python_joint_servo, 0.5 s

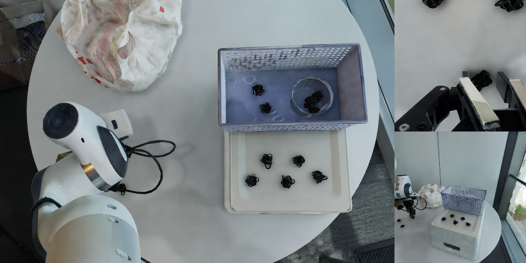R joints 17 42 8 -103 -10 145 55, 591 271 14, 0 0 -100, 42 91 0, 40. Camera 447 -10 933, 19 6 -98, -2 -100 -7
arm.servo_j([0.298, 0.735, 0.137, -1.790, -0.170, 2.522, 0.967])
arm.gripper.move(0.040)

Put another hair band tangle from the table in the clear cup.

arm.servo_j([0.294, 0.730, 0.139, -1.790, -0.167, 2.509, 0.963])
